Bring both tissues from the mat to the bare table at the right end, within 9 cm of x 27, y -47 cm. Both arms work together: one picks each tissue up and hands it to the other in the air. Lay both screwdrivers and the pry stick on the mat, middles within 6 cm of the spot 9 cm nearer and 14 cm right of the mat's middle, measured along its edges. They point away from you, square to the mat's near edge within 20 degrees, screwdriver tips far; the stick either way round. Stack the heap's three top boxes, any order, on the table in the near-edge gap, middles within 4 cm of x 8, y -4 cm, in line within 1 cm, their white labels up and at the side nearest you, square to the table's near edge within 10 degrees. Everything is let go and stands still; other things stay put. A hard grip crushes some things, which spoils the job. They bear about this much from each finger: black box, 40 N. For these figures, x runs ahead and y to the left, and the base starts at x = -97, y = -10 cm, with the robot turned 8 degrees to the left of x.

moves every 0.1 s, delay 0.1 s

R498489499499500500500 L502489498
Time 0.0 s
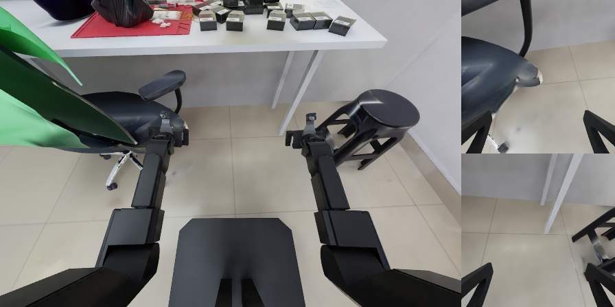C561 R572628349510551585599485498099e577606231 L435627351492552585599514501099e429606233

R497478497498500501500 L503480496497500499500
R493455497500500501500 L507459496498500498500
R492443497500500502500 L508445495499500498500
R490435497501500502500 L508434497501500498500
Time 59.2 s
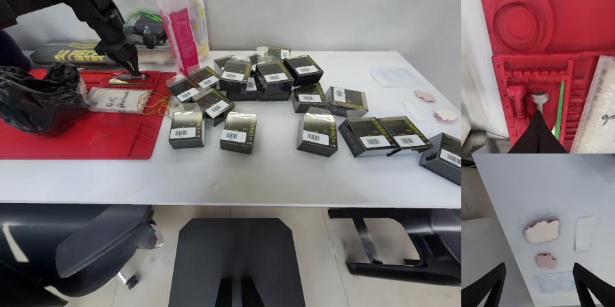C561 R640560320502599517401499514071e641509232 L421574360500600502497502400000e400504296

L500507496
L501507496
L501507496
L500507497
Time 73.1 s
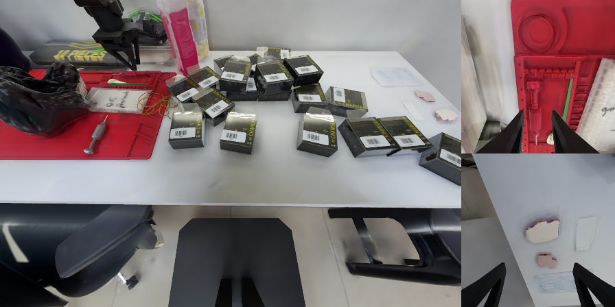C561 R640560320502599517401499514071e641509232 L422569364500600501501501400025e410496299

L501514500
L503513500e495514502
L505510500e495512501
L506511500500500497500
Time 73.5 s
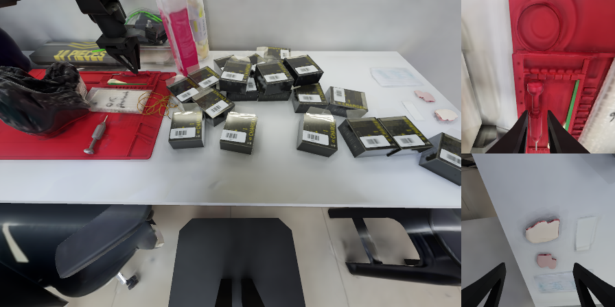C561 R640560320502599517401499514071e641509232 L422573364499600500502500400020e409499300

L499511498
L501510498
L503506498
L503504498
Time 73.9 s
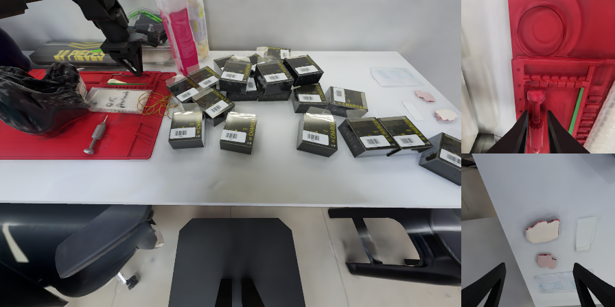C561 R640560320502599517401499514071e641509232 L422575364500600500503500400020e408501300

L503503499500501499479
L503503499500501499479
L502503498499501500488
L502503498499500500488
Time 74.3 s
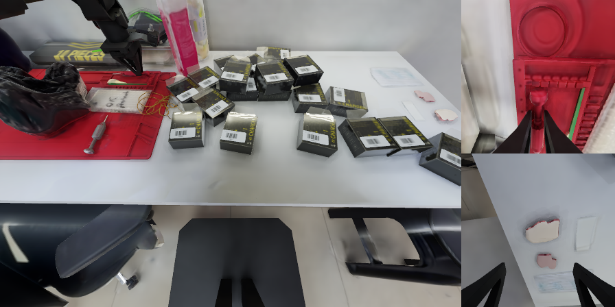C561 R640560320502599517401499514071e641509232 L422575364500600501503501400013e408501300

L502503499500500500488
L501502499
L502502498
L502502498
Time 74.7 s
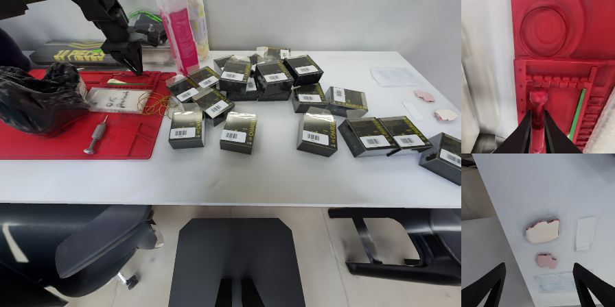C561 R640560320502599517401499514071e641509232 L422575364500600501503501400013e408501300

L501501498
L501501499
L501501499
L502490499499501500504
L501480499
L500467495501505501500
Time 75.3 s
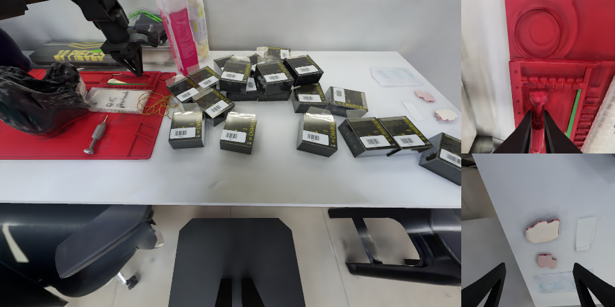C561 R640560320502599517401499514071e641509232 L422575363501600499502499400013e407500300

L500456491503509501500
L504463482503515500500
L503478476503518499500
L507488471502520498500
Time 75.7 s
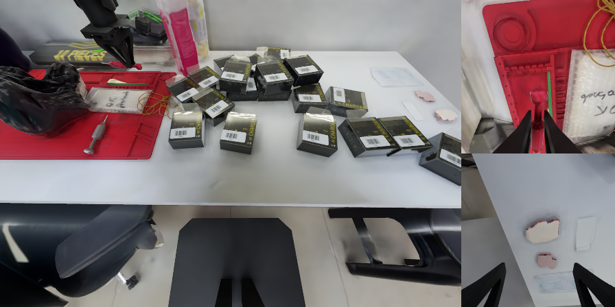C561 R640560320502599517401499514071e641509232 L422564356498600499486499401013e403494295

L510491470501521498500
L510494469500521499500
L511492470501521499500
L509486470502522500500
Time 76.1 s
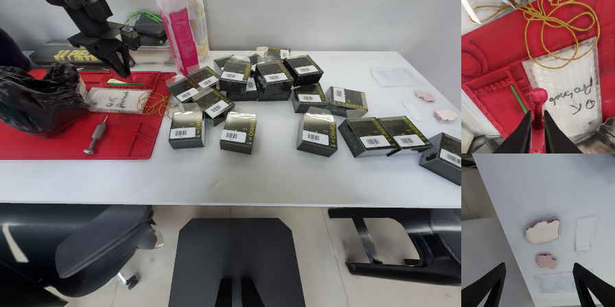C561 R640560320502599517401499514071e641509232 L424565342499600498456498410013e393494287

L508485469502521499500
L506491468501521500500
L504494468501521500500
L506494467501522499500
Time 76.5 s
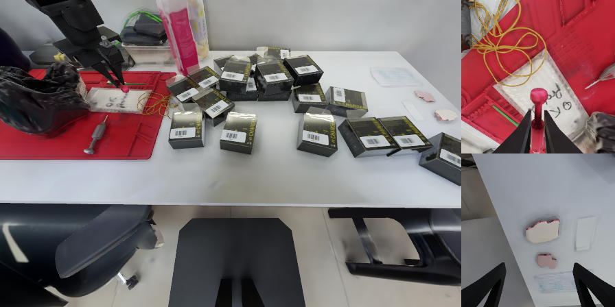C561 R640560320502599517401499514071e641509232 L425563330499600497433498426013e387490279

L503495469502522500500e493474475
L497498467501521501500e494474475
L493500467501520502500
L494503467501519501500
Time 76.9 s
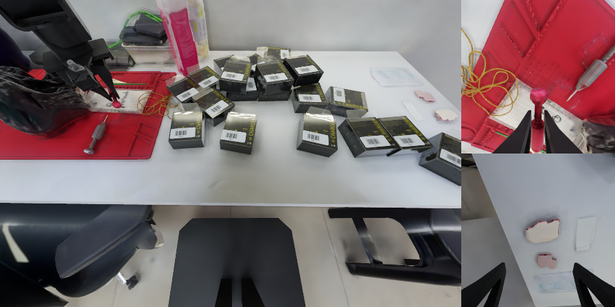C561 R640560320502599517401499514071e641509232 L426564318501600499413500450013e383485270

L494503469501519501500
L495503469501519500500e482505475
L495502470501519500500e480511473
L498504468500519499500
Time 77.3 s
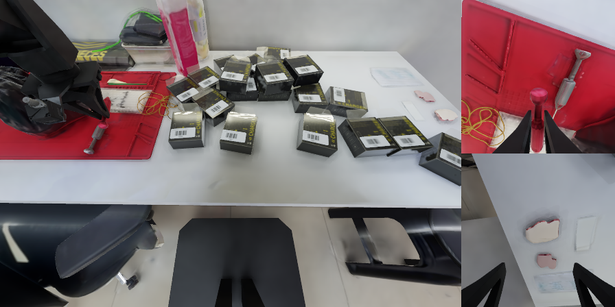C561 R640560320502599517401499514071e641509232 L423566307499600499404499473013e378484262

L497504472501517500500
L497500483502510500500
L497503490501507500500e488516487
L498505495502507501500e489519492
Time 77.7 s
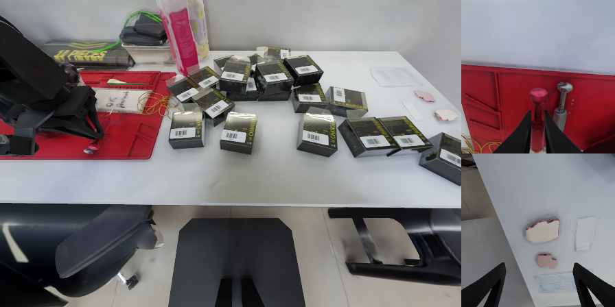C561 R640560320502599517401499514071e641509232 L422569297498600499400498494013e373488254

L502509492500504498500
L501507495
L499506502
L498508502e495516500
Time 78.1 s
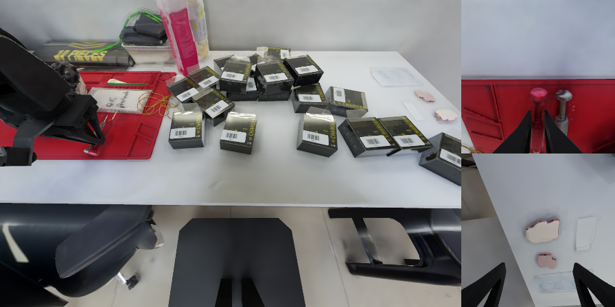C561 R640560320502599517401499514072e641509232 L422571295499600500400499500013e370493253

L498507502e494519499
L501506502
L500505503
L500503505
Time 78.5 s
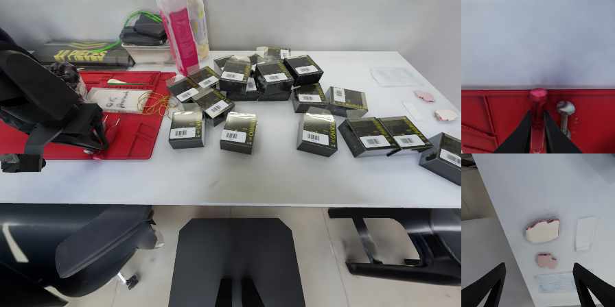C561 R640560320502599517401499514072e641509232 L422575294499600498400499500013e369498253

L499502505e497509499
L499501505e497509499
L499502504501499499514
L498501504501499500513
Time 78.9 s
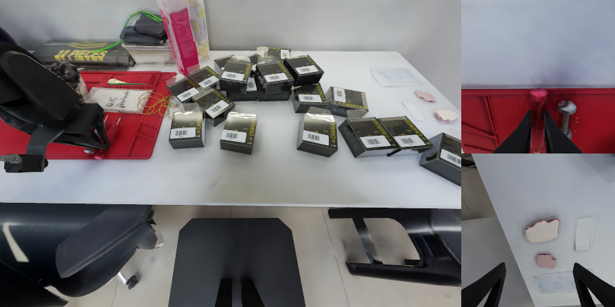C561 R640560320502599517401499514072e641509232 L422575294499600499400499501015e368500253

L497500504501499500509
L498498504
L498499503
L498499503
L498499503
L499499502
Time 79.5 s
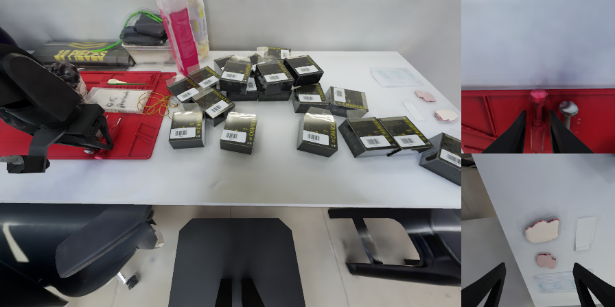C561 R640560320502599517401499514072e641509232 L422576295499600500400499501025e368500253

hold
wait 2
L500488501
L500477501
L501471514503493500500
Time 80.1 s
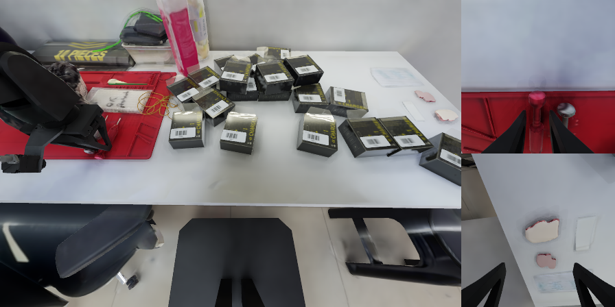C561 R640560320502599517401499514072e641509232 L422574294499600497400499501025e368500253

L502472522503486500500
L504481527501484500500
L507488533502484501500
L506494532501484500500
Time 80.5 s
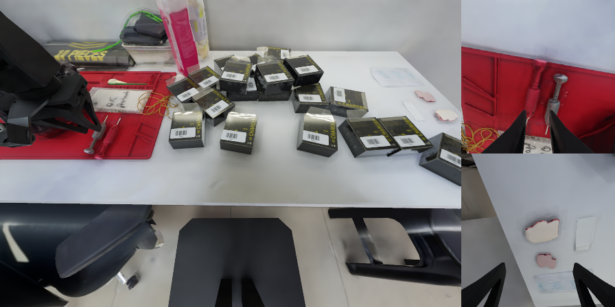C561 R640560320502599517401499514072e641509232 L421565301499600500402499479025e370497255

L506499528499484499500
L505498529500483500500
L507497529500483500500
L509497529500483499512
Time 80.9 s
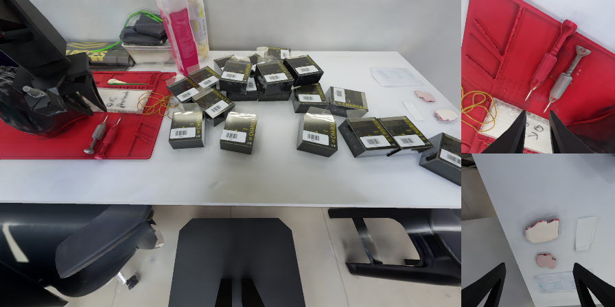C561 R640560320502599517401499514072e641509232 L421563313499600501413499450025e375497265

L509498529500483499512
L504495534501482501507
L499489539503481503500
L499493536501480501500
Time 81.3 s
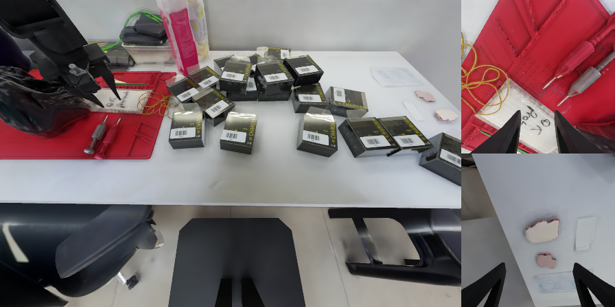C561 R640560320502599517401499514072e641509232 L424564322501600499429500430036e381494273

L498497534501480502500
L499500532501480501500
L495501533501481502500e530473518
L495501529500481502500e529477517
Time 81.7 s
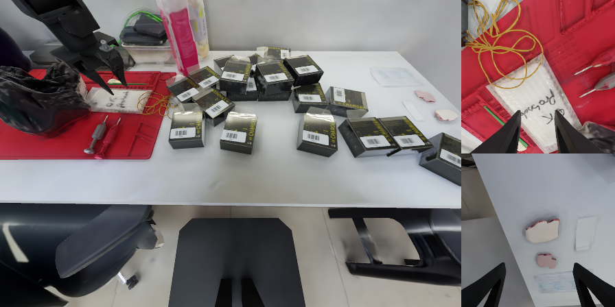C561 R640560320502599517401499514072e641509232 L424565332502600499448501415036e387490279

L495503527501482504500
L496507527501482502500
L494507523500483503500
L497503518500489503500e509508511
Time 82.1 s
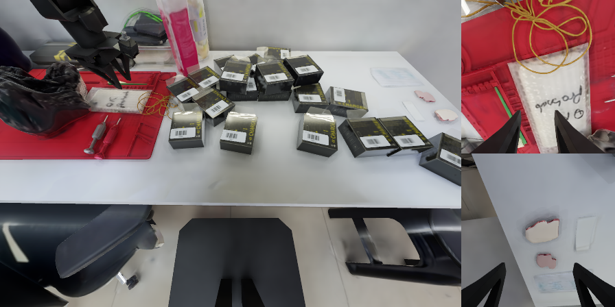C561 R640560320502599517401499514072e641509232 L422568342502600499473500404036e396485285

L498501515500493502500e503512509
L506506515501492497500
L499510510499492500500
L500508507499494501500e502511507
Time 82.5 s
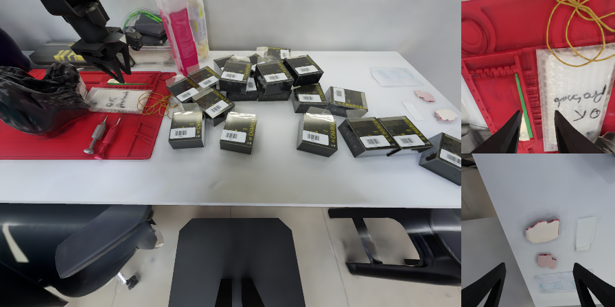C561 R640560320502599517401499514072e641509232 L420568348501600501487501401036e398487288

L505506507499496501500e500514507
L508507506499496498500
L504505507500495499500
L502504507500495500500
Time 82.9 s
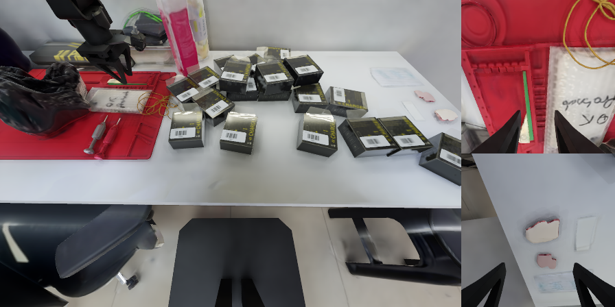C561 R640560320502599517401499514072e641509232 L419570350500600501495501400036e398491290

L503506504499497501500e498514505
L505505503e498514504
L511504501499501496500
L503500500
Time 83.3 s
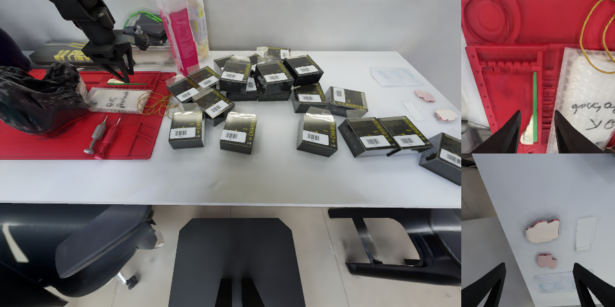C561 R640560319502599517401499514072e641509232 L419571352499600501499501400036e398494291

L503501500
L504501500
L504501500
L504501500
L503501500
L502502500
hold
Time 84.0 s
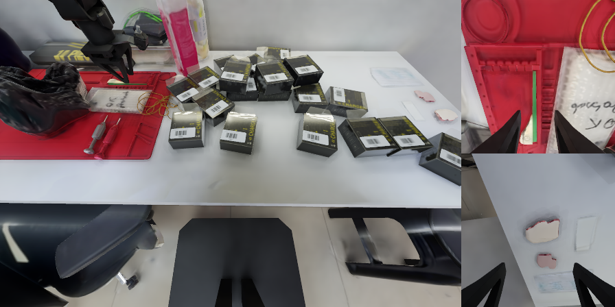C561 R640560320502599517401499514072e641509232 L419571352499600500499500400036e398494291

hold
hold
hold
L502502501500500500478
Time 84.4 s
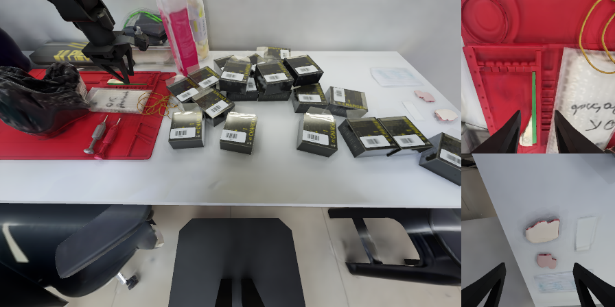C561 R640560320502599517401499514072e641509232 L419571352500600500499500400036e398494291

L503505501500501500478
L504507501500501500489
L503505501e496511501
L502505501e496512501
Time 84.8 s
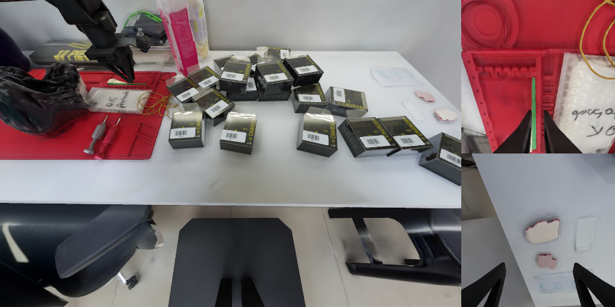C561 R640560320502599517401499514072e641509232 L420573352500600500499500400013e397496292

L502508501
L499505500
L498505500
L498506500
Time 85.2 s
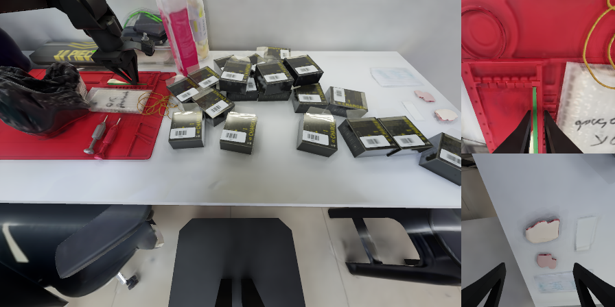C561 R640560320502599517401499514072e641509232 L422575353501600500498500400014e397499292

L498508500
L497508499
L498509499
L497511498
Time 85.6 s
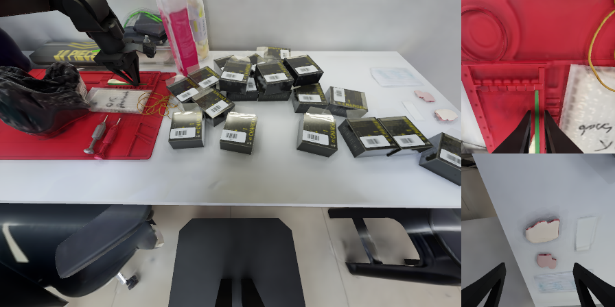C561 R640560320502599517401499514072e641509232 L422576353501600501498501400014e397500292

L500500500500500500500
L500500500
hold
L497501500
L497503500
L498506499
L499505499500500500492
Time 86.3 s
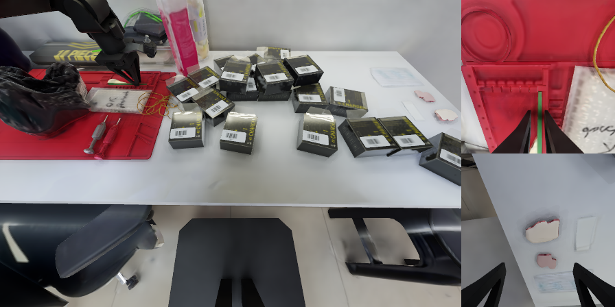C561 R640560320502599517401499514072e641509232 L422576354502600502498502400014e397500292

L498505499500500501492
L499505499
L499504498
L500504498
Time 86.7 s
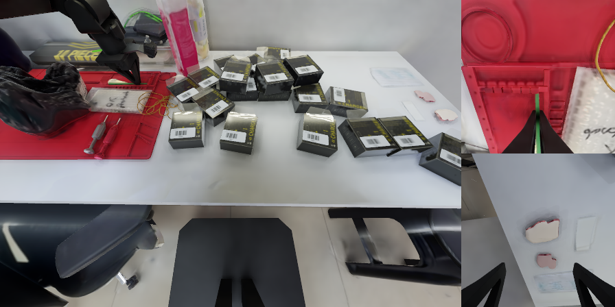C561 R640560320502599517401499514072e641509232 L422577354502600502499502400004e397500292

L500504498
L499504498
L499503498
L499503498
L499503499
R492497502 L499493498
R483493504 L499483498
R470488506 L499471497500502500500
R460484510500497500500 L500461497501505500500
R463486510499496499500 L502462499502505500500
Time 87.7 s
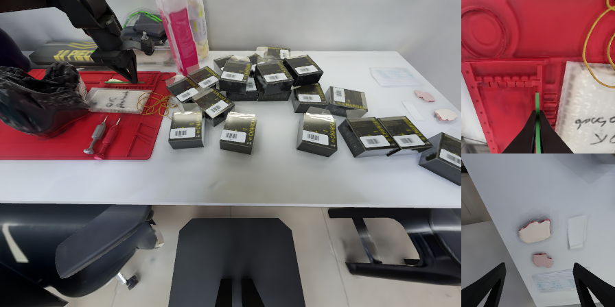C561 R636558320502599516402499519072e641508234 L422573352501600500497500400004e397498292

R465487510500496499505 L504476493502508500500
R465486509500498499505 L506487484501513501500
R464486509 L507489482501514500500
R461487510500497499500 L508489482501514498500
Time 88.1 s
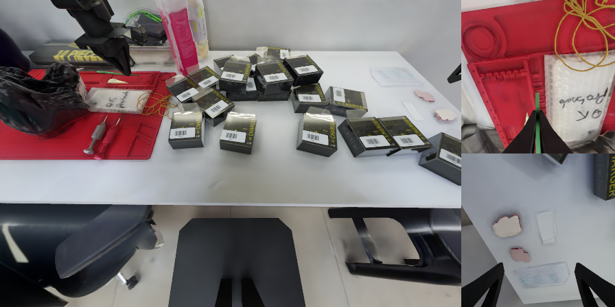C561 R623553322502599514402499519075e640506240 L423566348500600500485500401004e395494289

R460490508e492483522 L508490482501515498500
R462493507499497500500 L508491483501514499500
R462497506498497499505 L508495481501514499500
R461500506498498500505 L508496479500515499500
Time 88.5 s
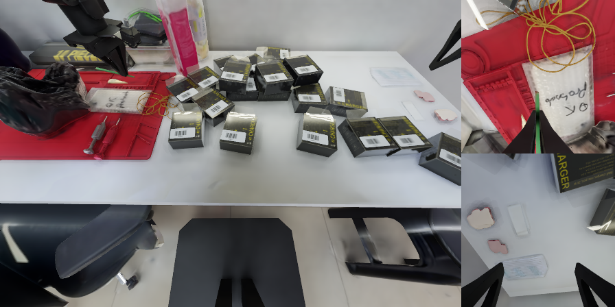C561 R609549326502599514402499520077e636500249 L425563342499600501464501407004e391495285

R461501506498497500500 L508496480500514498500
R461502505498497500500e484479525 L506496482501514499500
R461504505e482476526 L508493479500515500500
R466500506499498497500 L507487480501514500500
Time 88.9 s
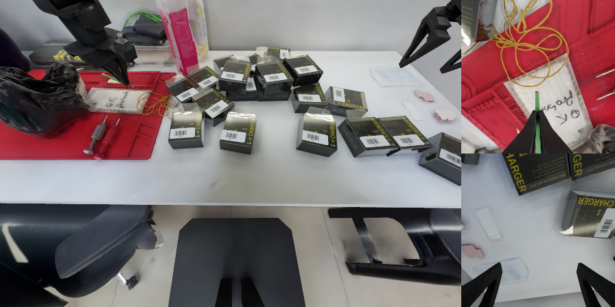C561 R596549328500599512402498520080e632496257 L427564336502600499449500414004e388496283

R463502505498498499505 L505490481502515501500
R462504505497498499505 L504495477500515500500
R462505505498497500500e478484527 L504495477500515500500
R461505505498498500500e476483526 L504495478501515500500
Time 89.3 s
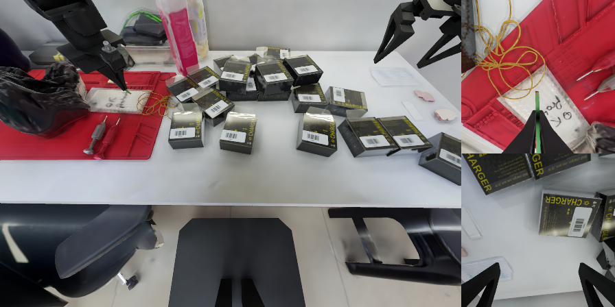C561 R583549331501599510402499521084e625490267 L428563329501600499434500425004e386492280

R466501505498499497500 L504495478501516500500
R465501506 L505495479501515500500e497481486
R464502507499499500500 L504497477501515500500e500474485
R463506506 L497498477501515502500
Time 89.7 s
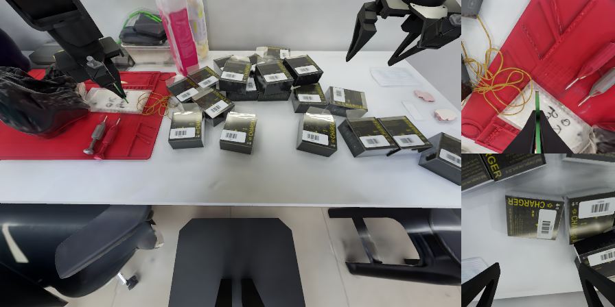C561 R568550333502600509402500521084e615486278 L430563322501600500418501442004e384489275

R465505507e474494524 L498501478500513501500
R464503508498499501506e472493523 L498502477500513501500
R467501510499501500506 L498501478501515501500
R470501510 L498500478500513501500
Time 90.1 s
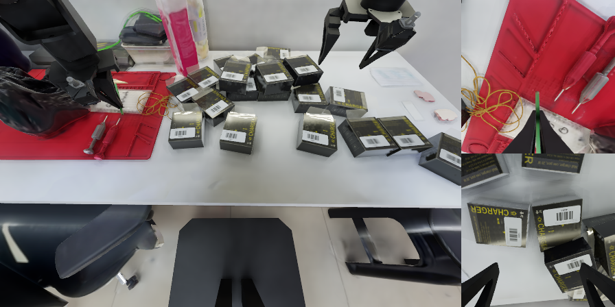C561 R556551335502600507402500520087e607485286 L430565316500600500410500457004e384485272

R467504507498500501500 L497502477500513501500
R465505507497501500500 L498503477501516500500
R470503508 L498502478500512500500e486509485
R469503507 L498502477500513501500e485513485
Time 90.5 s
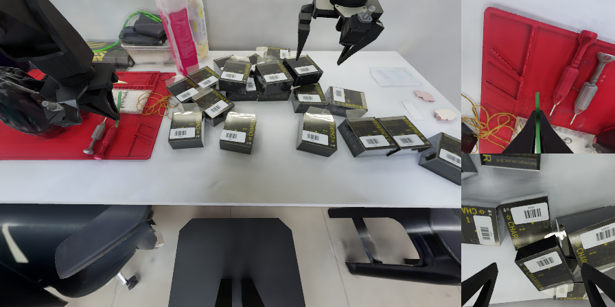C561 R544551338502600506402501521089e597485293 L429567308499600500403499476004e381484267

R468504508498502501500e471498515 L503505475500517498500
R473504506e475496512 L501506476498511499500
R474501509500500500511 L498508482499507501500
R473502510500502500511 L499508489501509500500e489516493
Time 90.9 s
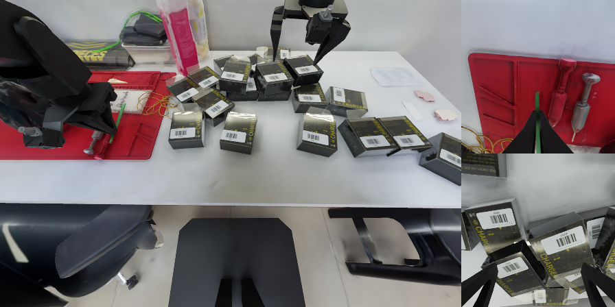C561 R532552339501600503402501521091e586484299 L429570301499600499400499493004e377488263

R466503510499502500507 L499512489500506500500e489523496
R462506507 L503518489498501498500
R467506506498501501500e467498509 L503513495
R470505506498501501500e469496507 L502507499
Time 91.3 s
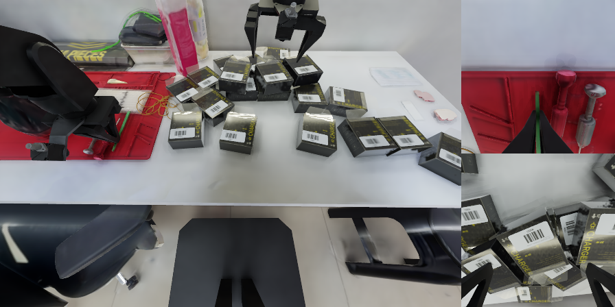C561 R520553342501600503403501522099e576485303 L428575299499600500400499499004e374494263

R475503510500501499500 L502503499e495513499
R476501510 Le494514497
R478503508499502500500 L503499497500500498513
R478504507 L501498497501500499513
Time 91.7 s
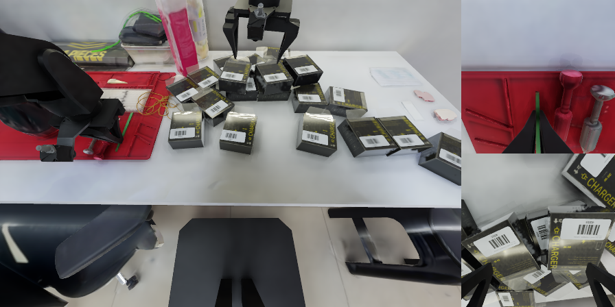C561 R510553344501600502403501523099e565484305 L428577300498600500400498499006e374498264

R480506506e475497501 L500491497500500499509
R482507504e476496500 L501483496
R488504506 L500470499502500500505
R488499507 L500461500503500500500
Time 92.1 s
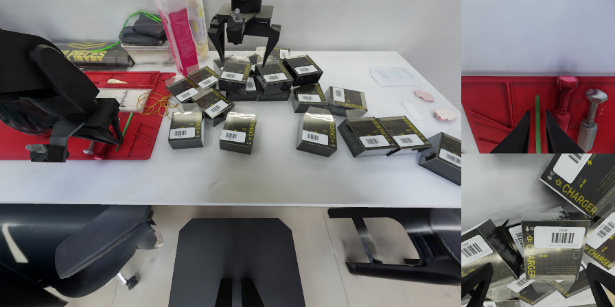C561 R502556345501600499403501524099e556484306 L428574298499600497400499499017e373497262

R492500505 L500469501504500499500e495493485
R494501503 L500475498504500499535e495496486
R495502503500501500500e489493497 L500479493502500499534
R495502503e488492496 L500479492502501500521
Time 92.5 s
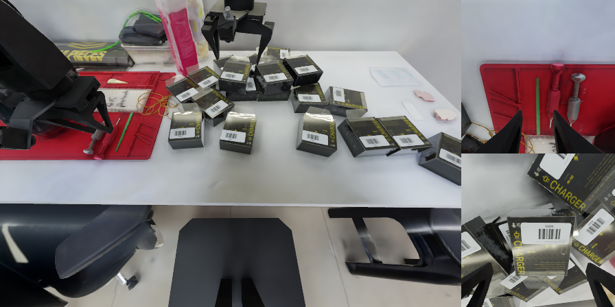C561 R499556346500600499403500524099e553484306 L428563297499600499400499500041e372493257

R498498505 L500482494
R498498505 L500486495
R498501503 L500488496501500500517
R496501502 L500488496501499500517
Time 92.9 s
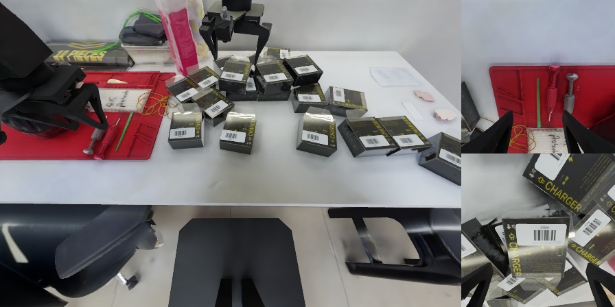C561 R498556346500600499403500525099e550482305 L429558294499600500400499500056e371491254

R495501502e489495497 L499489496502499500510
R496501502e488494496 L500490496
R498499503 L500490497e501490490
R498499504 L500491498e501489492
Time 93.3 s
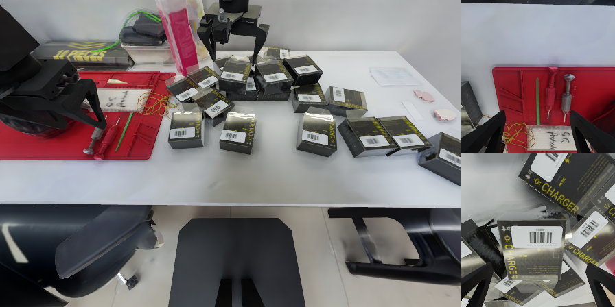C561 R497556346500600499403501524099e548481305 L429555293499600499400499499069e371489252

R498501502 L499493500
R499501501 L500496500
L500497500
L500497500
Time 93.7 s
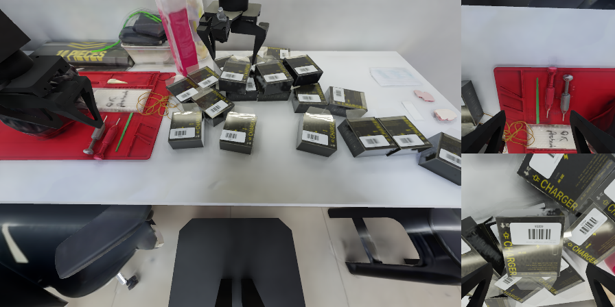C561 R497556347501600500403501525099e548480305 L428554292499600500400499499069e372488251

L500496500
L501496500
L501498500
hold
hold
